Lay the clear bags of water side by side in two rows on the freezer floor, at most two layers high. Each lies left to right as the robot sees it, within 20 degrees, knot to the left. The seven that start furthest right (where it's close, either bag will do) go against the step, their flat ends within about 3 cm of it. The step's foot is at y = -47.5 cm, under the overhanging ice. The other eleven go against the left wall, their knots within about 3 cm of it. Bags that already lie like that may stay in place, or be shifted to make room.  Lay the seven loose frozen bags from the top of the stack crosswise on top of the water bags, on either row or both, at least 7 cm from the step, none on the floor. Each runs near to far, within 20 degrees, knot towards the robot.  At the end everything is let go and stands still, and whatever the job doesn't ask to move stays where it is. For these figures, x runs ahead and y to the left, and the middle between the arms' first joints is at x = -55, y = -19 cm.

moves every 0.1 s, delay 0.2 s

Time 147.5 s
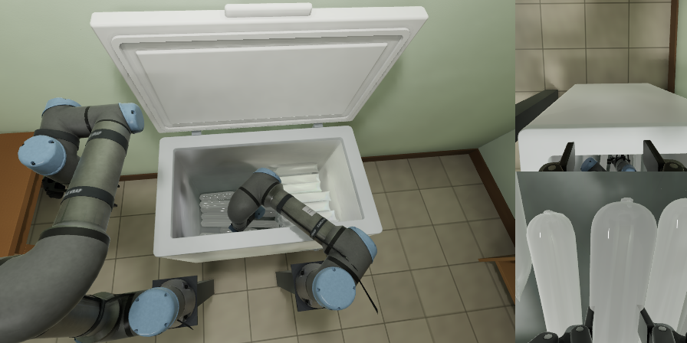C567 R517907341531595492501508600040 L391699305500600500489500599064

R506520498
R505517498
R505514498
R505513498
R504510498500500500517
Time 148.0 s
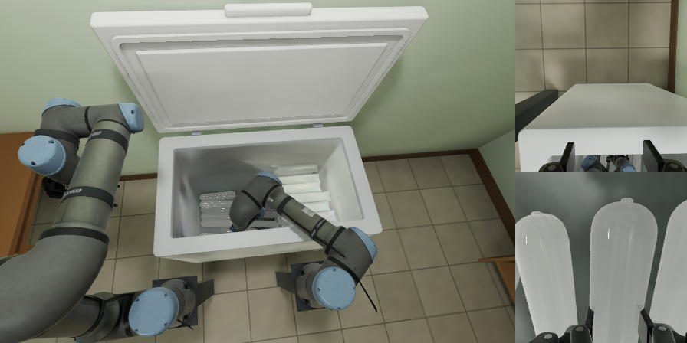C567 R518914340531595492501508600040 L391699305500600500489500599064

R504507498500500500517
R503505498500500499517
R503503499500500499517
R502502499500500499516
R503502498
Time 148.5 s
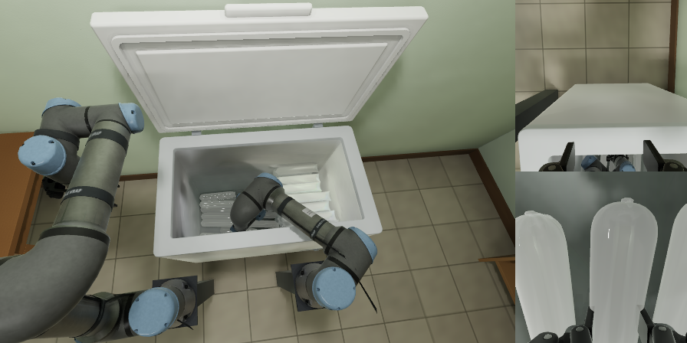C567 R519916340531595492501508600054 L391699305500600500489500599064

R502502498
R502501499
hold
hold
hold
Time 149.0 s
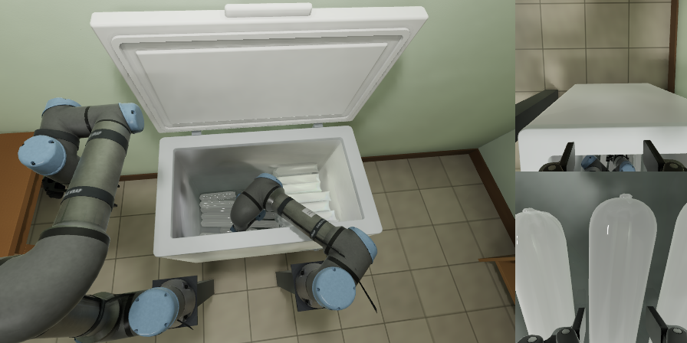C567 R519916340532594492501508600056 L391699305500600500489500599064

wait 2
R497494500
R495488501
R493483502
R490478503
R492481503
R492481503500501501508
R491480503500501501508
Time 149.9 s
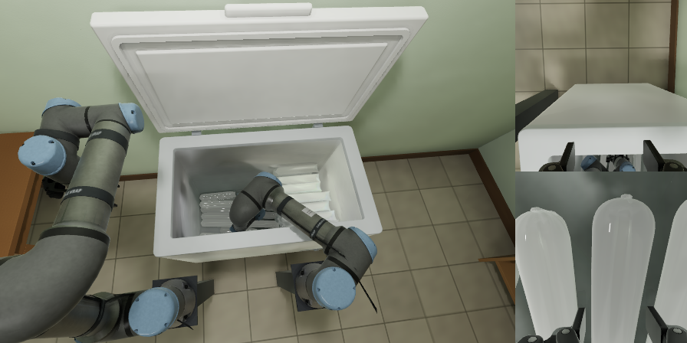C567 R519913340533594492501508600056 L391699305500600500489500599064

R491478503500500501508
R490477503500500501508
R490477503
R490476503
R490476503
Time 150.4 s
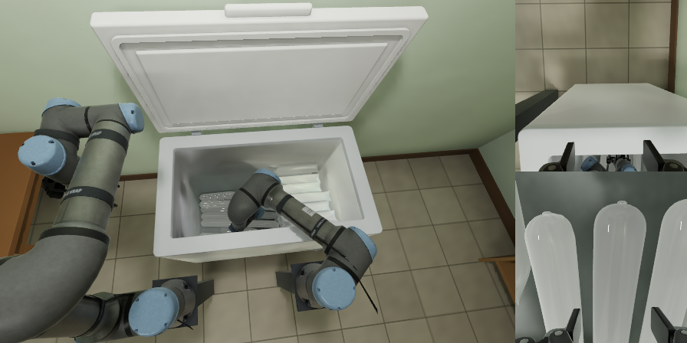C567 R517907340532594492501509600064 L391699305500600500489500599064

R490476503
R490475503
R490476503
R492481503
R494487502
